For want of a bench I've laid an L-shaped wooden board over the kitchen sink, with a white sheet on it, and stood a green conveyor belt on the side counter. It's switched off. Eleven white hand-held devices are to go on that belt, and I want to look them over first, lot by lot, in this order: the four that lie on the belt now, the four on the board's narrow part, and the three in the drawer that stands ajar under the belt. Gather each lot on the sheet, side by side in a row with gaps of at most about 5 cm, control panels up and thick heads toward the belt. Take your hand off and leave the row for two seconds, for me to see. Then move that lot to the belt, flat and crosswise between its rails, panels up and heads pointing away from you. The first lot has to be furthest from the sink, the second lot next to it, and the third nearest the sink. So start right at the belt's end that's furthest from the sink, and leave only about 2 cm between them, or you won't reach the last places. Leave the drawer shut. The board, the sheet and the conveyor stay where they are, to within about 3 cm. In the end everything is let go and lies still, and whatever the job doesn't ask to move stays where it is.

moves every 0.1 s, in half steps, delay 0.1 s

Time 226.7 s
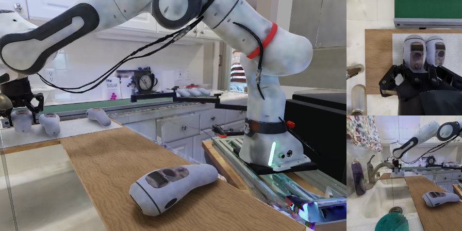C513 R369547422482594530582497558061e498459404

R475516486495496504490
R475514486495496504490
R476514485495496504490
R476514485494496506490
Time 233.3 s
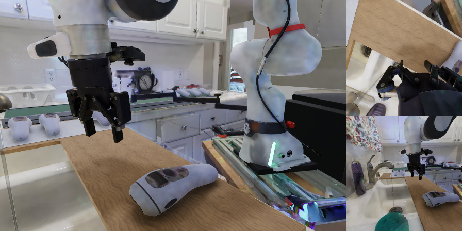C513 R463537354506599516589502454076e550413397

R594494454499528502500
R593494455499528502500
R593494455499528502500
R591494454499528502500
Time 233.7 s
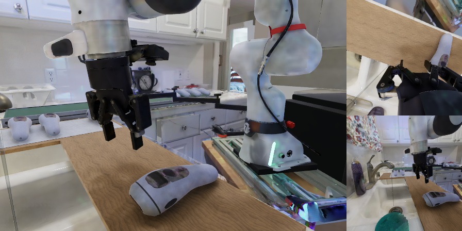C513 R475537346509599514581501442076e554412398

R590494456500528500500
R586494460500528500500
R576494466502524501500
R565494474501520503500
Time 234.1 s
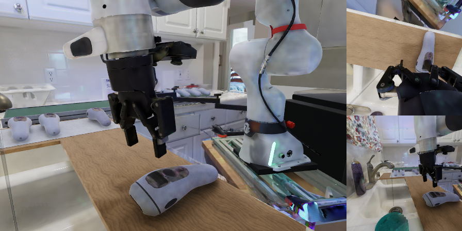C513 R487537338512598512573500432076e557411399

R544494486501514503500
R537494491501512503500
R533494493501512503500
R532496492501510503500
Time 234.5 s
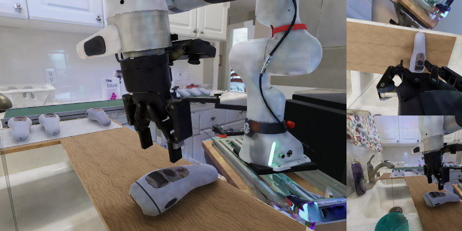C513 R494537335513598512568499427076e559411399

R532496492501510503500
R531496494501508503500
R528496495501508503500
R527494497501506503500
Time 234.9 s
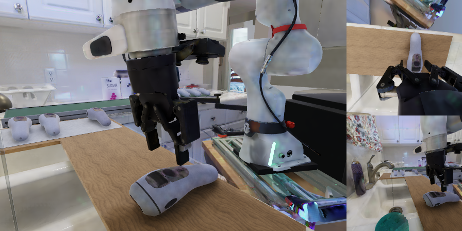C513 R497537333514598511565499424076e560410399

R525494496501506503500
R522494498
R517494502
R513496505
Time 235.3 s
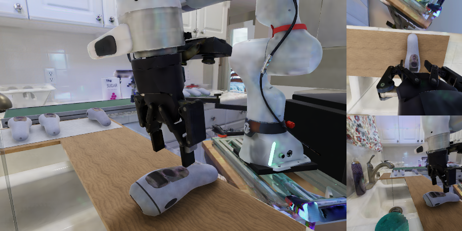C513 R499537331515598511563499422076e560410399

R512496507
R511496506
R511496506
R509496505
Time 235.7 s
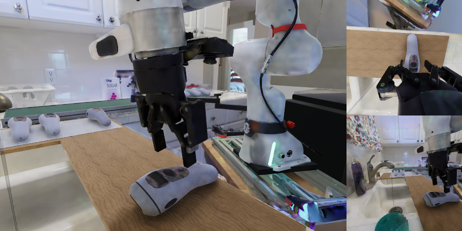C513 R499537331515598511563499422076e560410399

R504496505
R500498504
R495500504
R493502505
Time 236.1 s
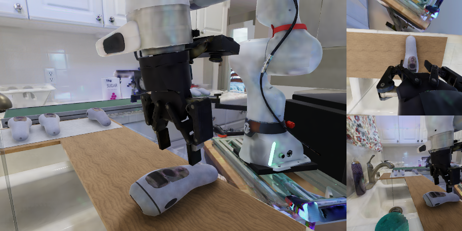C513 R501536332514598511562499422076e562410401

R491502504
R492502502
R494502499
R496502498
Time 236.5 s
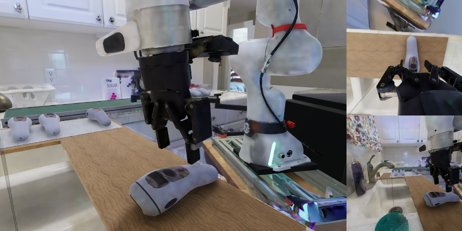C513 R501536332514598511562500422076e562410401

R497502496
R497502496
R497502496
R496502498
R496502498
R498502499
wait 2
R501524498500498500500
R504546500500496500500
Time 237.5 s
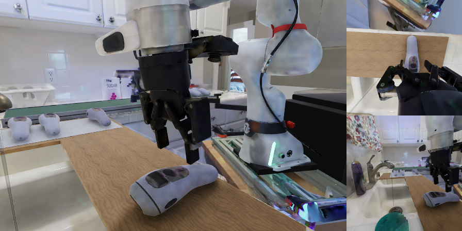C513 R500536332513599511562500422076e562410401

R508566502
R510576503
R509576505
R507570504
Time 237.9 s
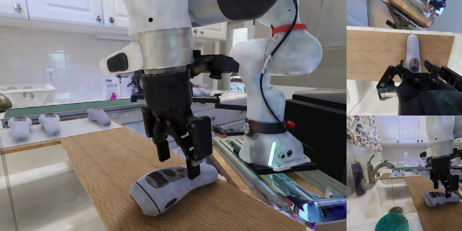C513 R501546333513599511563501422076e559411397

R504554502
R504540500
R503522499
R504510497
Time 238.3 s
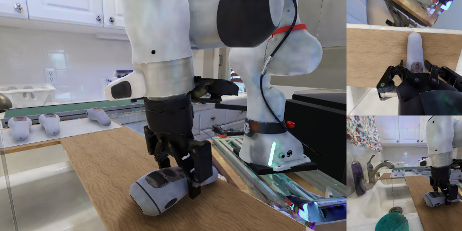C513 R502552333513598512563501422076e556412394

R504504497
hold
R503502499499496497460
R503502499499496497460
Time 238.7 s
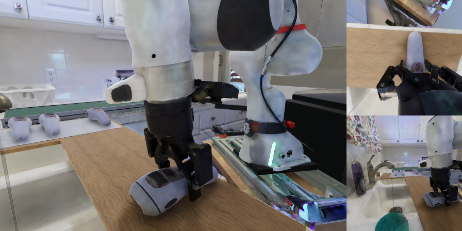C513 R502553333513598512563501422074e556412393

R503502499499496497460
R503502499499498497460
R503502499499498497460
R503502499499498497460
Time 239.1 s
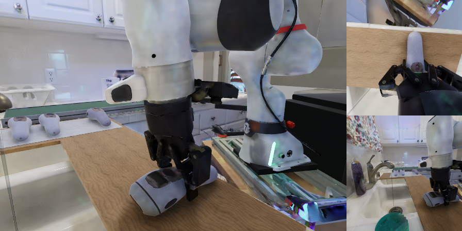C513 R502553333513599512564501423061e556412393

hold
hold
hold
hold
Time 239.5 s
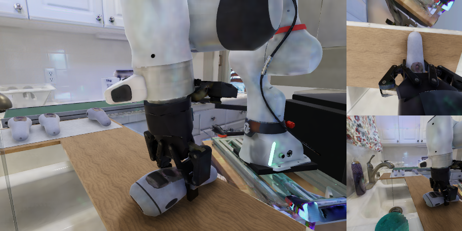C513 R502553333513598511565500424061e556412393

R501488498
R499474497
R488430505500504500490
R474386513
R473390512
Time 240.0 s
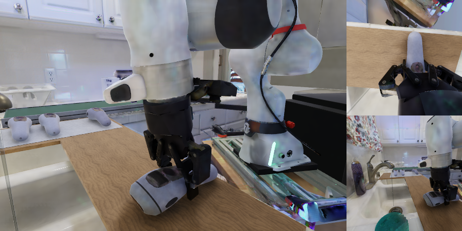C513 R501551333515598512564500423061e557412395

R478408511
R490438510
R499464511
R499476511
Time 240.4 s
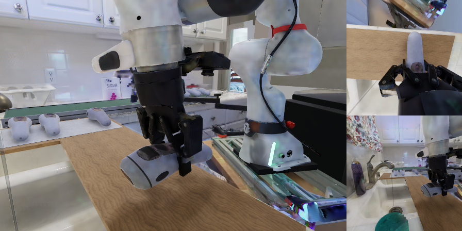C513 R499542333514598510563499423061e559411399

R498480508
R496482507
R497486505
R497492505
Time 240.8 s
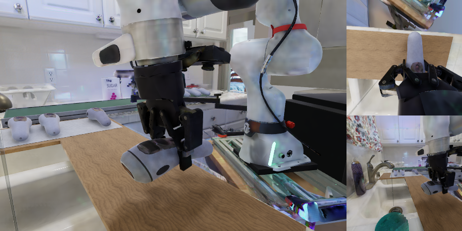C513 R499539334514598510563499422061e560410400

hold
hold
R502506501
R503506499
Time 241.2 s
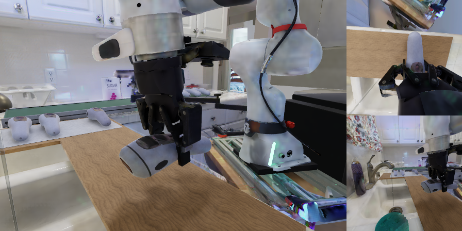C513 R498538335514598511564500423061e561410401

R501504498
hold
R496502498
R496502498
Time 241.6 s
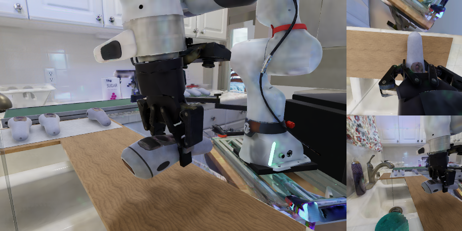C513 R499539335514598511564500423061e561410401

R496502498
R497502496
R497502496
R479490518500510500490
R461480538500520500490
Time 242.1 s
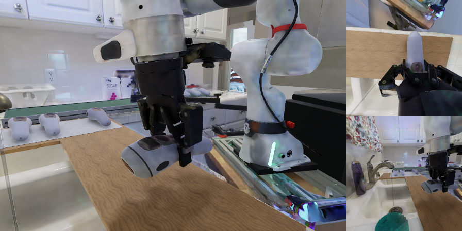C513 R499539335514598511563500422061e561410401

R448470553500526500490
R437468568500530500490
R438468575501530498490
R443474574501530498490
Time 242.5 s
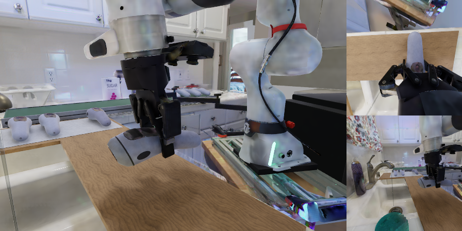C513 R490536344514599509551500414061e560410403

R443478574501530498490
R444482572501530498490
R445482570501530498490
R444484572502530496490
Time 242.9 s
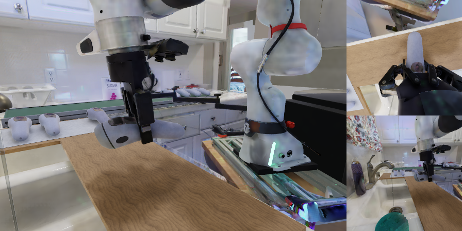C513 R482535354515599507539500408061e560410405

R442484573502530496490
R441486570502528496490
R439488569502530496490
R436492570502530496490
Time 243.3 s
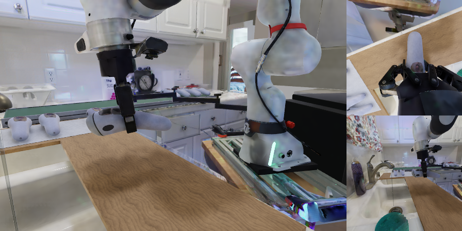C513 R472533366515599504522500402061e558410407

R437494568502530496490
R436496567501530494490
R434496566501530494490
R433496564501530494490
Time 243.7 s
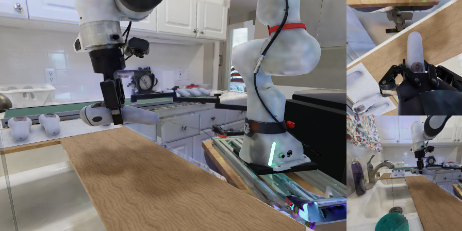C513 R465532377515599503509501400061e556410408

R432496561498530495490
R432496561498532495490
R433496559497532494490
R432496561497532494490
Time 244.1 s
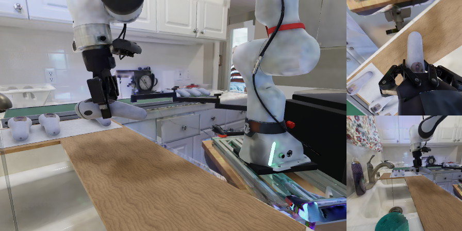C513 R456531388515599501494502400061e551411407

R432496561497532494490
R430496560498530495490
R430496560498530495490
R428496561498532495490
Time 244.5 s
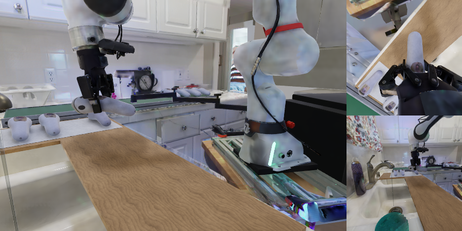C513 R446530400515599498477502403061e545413407

R429498559498532495490
R428498561497532494490
R425498561496530495490
R425496561497530496490
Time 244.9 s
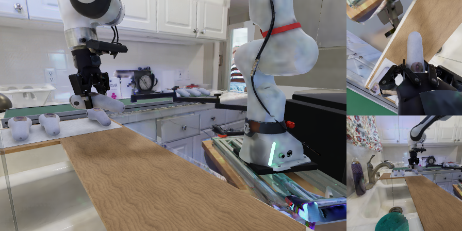C513 R438529410515599496464502407061e539416406

R422496562497530496490
R422496562497530496490
R424496559497530496490
R423498560497530496490
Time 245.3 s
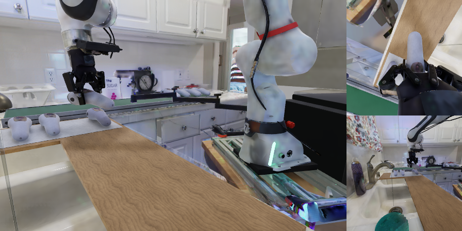C513 R429528421514599493450501414061e531420406

R422498562497530496490
R422498560497530496490
R421500561497530496490
R418502562497530496490
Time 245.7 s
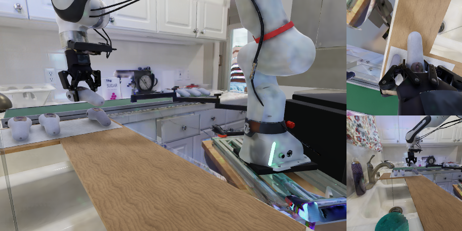C513 R419527433513599491435501424061e522426408

R419504560497528496490
R422524555497528496490
R426544551497528496490
R432558540497526496490
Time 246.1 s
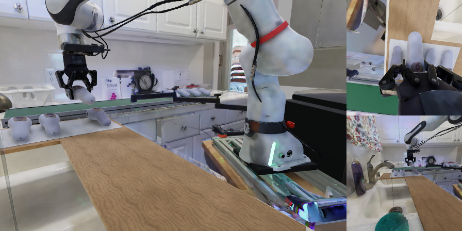C513 R412528442512599489425501434061e514433411

R448574524499516497490
R460576506499508497490
R470572493
R471562486
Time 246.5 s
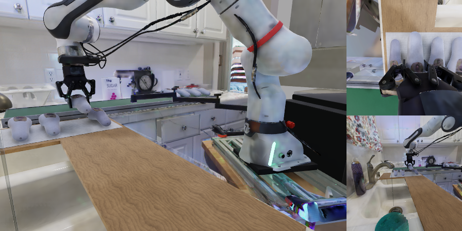C513 R407539448513598488419503441061e507441413

R473544487
R475536486
R477528487
R478524486495500504490
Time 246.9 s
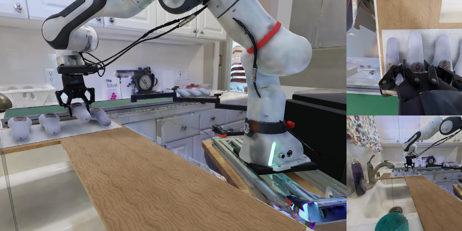C513 R406546448514598489419505441061e504445413

R480524487495500504490
R482522488495500504490
R482524488
R482524488
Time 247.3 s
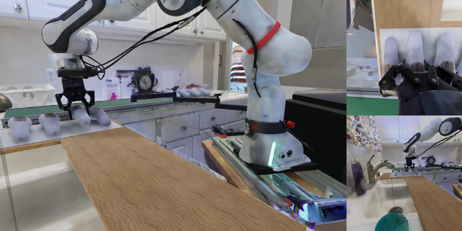C513 R406549448514598488419504442061e504446413

R483520486
R484516487
R484510487497498505490
R484506487497498505490
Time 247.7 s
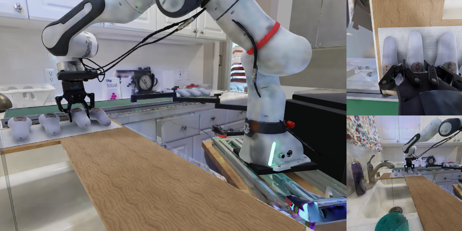C513 R406551448514598488419505442061e503447413

R484506487497498505490
R487506486495498504515
R490506490496498503515
R492504493499496502515
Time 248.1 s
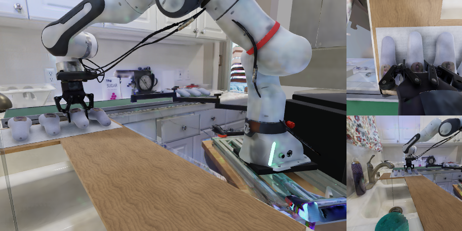C513 R405551446512598487418502442068e503447413

R495504497499496502508
R496506498
R498506499
R499506502
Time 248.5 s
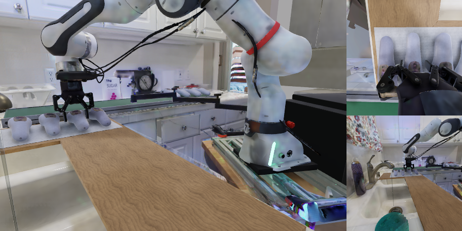C513 R404551446512598486419501441076e503447413

hold
hold
hold
hold
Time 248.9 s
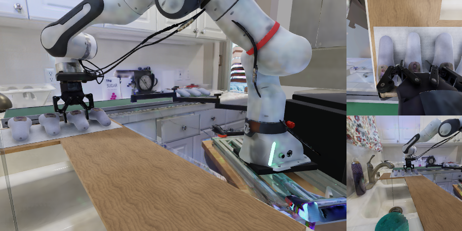C513 R404552446512598486420501441076e503448413

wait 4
R502486501
R500472500
R499432502
R502398501
R506382497509500505500
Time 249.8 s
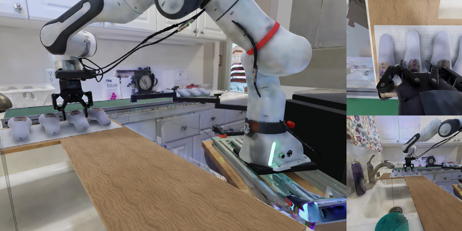C513 R402547447510599487420501440076e504446413

R513380493520502513500
R525388488529502518500
R532400479534504521500
R541412475533504523500
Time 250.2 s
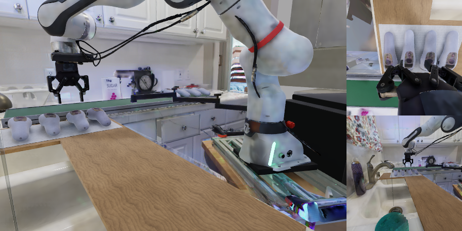C513 R399532449502600498420500440076e508440410

R548418474532504525500
R550446480521504516500
R548470483509502509500
R542492491
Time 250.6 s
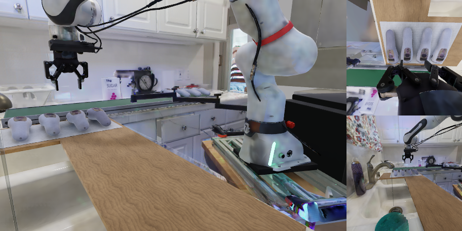C513 R400519445491599514420501440076e519430403

R533500502
R528502504
R523500499
R519498494
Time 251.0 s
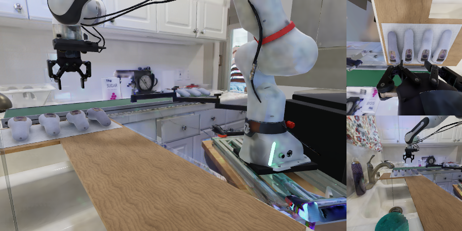C513 R403520446490599514420501440076e522427403

R514496492
R508496490
R503498495
hold
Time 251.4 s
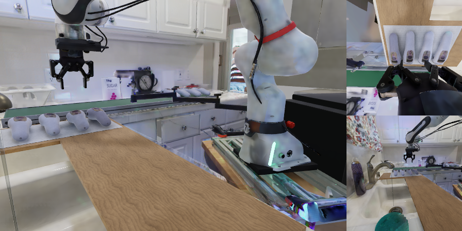C513 R405519445490599514420500441076e524425403

R496502503
R495504504
R495502504
R495502504
R495502504
R495502504
R495502504
R495502504
R495502504
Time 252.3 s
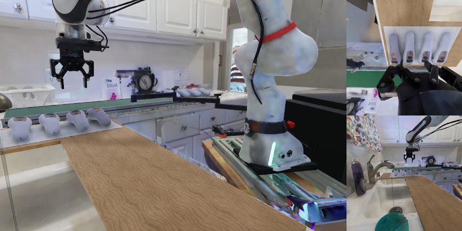C513 R405519445490599513419500441076e524425404

R495502502
R495502502
R496502500
R496500500
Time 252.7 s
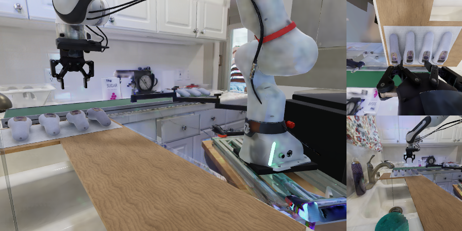C513 R405519445490599514419500441076e524425404

R496500500
hold
hold
hold
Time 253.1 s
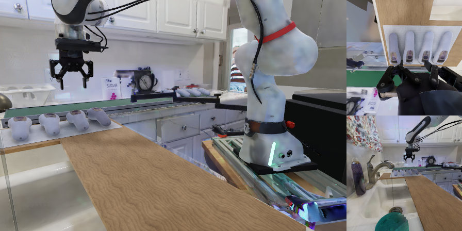C513 R404520445490598514420500441076e523425404

hold
hold
hold
hold
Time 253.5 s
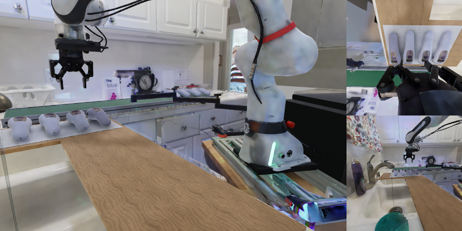C513 R404520445490598514420500441076e523426404

hold
hold
hold
hold
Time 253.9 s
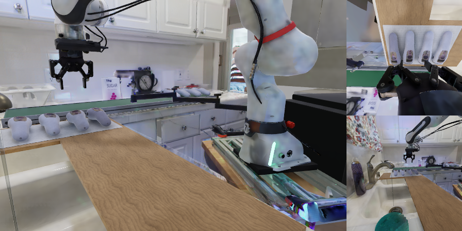C513 R404520445490598514420500441076e523426404

hold
hold
hold
R504506502e499500502
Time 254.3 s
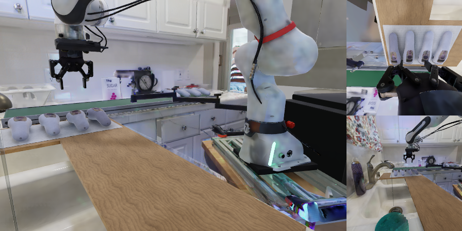C513 R404520445490598514420500441076e523426404

R506522506501502498500e495502513
R508546511502502496500e490504526
R511568517503504495500e486508542
R509578521505502496500e485508556
R506578519e489508562
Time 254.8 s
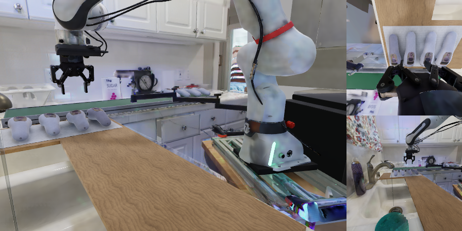C513 R405525446493599514419502442076e522426408

R502568513503500504500e494506565
R498552504501500507500e501502560
R496534498500498509500e506498551
R497518496501498507500e508496534
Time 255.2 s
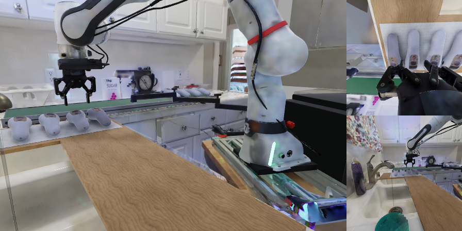C513 R405536448493599514418502443076e520428417

R500510496e508496518
R503506495
R503506495
R505506496
